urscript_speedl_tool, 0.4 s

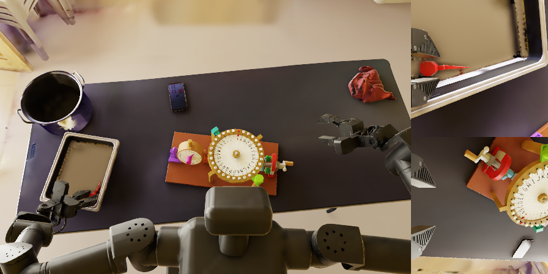R 423 1098 490, -42 80 42, -26 -55 79, 60. L -514 1309 282, 29 84 46, 91 -8 -42, 32. Camera 1351, -2 92 39, 100 2 0

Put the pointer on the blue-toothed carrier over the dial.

speedl(in_tool([0.000, 0.000, 0.000, 0.00, 0.00, 0.00]), a=5) # right
rq_move(112) # right
speedl(in_tool([0.014, 0.003, -0.022, 0.01, 0.00, -0.01]), a=5) # left
rq_move(255) # left
